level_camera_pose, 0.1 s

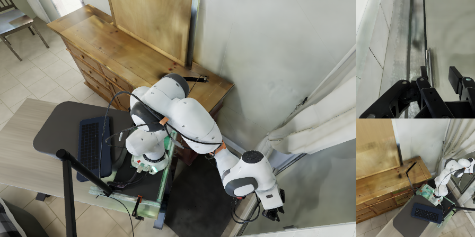R 414 891 103, 47 77 -43, 67 1 75, 36. Camera 1071, 0 84 54, 100 0 0
R603723276547577457567501575036

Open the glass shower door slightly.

R604722275548576457566500575036
